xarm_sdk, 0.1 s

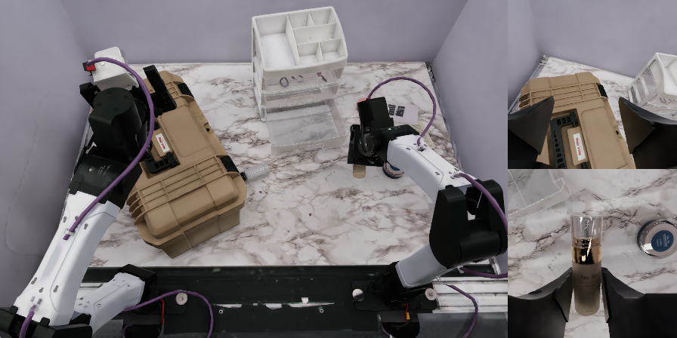R 345 -256 82, 49 -8 -87, -14 -99 1, 34. L 343 264 384, 98 16 -8, 17 -97 18, 87. Camera -165 41 952, 49 -1 -87, -2 -100 0
right.set_servo_cartesian([344.7, -255.8, 81.8, 179.0, -30.0, -7.4])
right.set_gripper_position(333)
left.set_servo_cartesian([343.4, 264.0, 384.3, 114.3, -78.3, 75.2])
left.set_gripper_position(850)

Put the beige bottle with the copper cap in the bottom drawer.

right.set_servo_cartesian([344.6, -255.5, 83.1, 179.5, -30.1, -7.5])
right.set_gripper_position(0)
left.set_servo_cartesian([343.4, 264.2, 384.4, 114.1, -78.3, 75.3])
